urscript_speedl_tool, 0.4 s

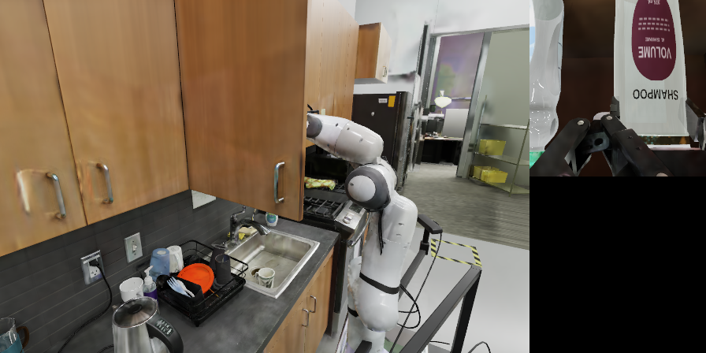R -181 106 1086, -71 57 42, -52 -3 -85, 59. Camera 802, 0 27 96, 100 0 0

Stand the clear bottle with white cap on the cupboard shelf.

speedl(in_tool([-0.005, 0.000, 0.083, 0.01, 0.00, -0.01]), a=5)
rq_move(201)
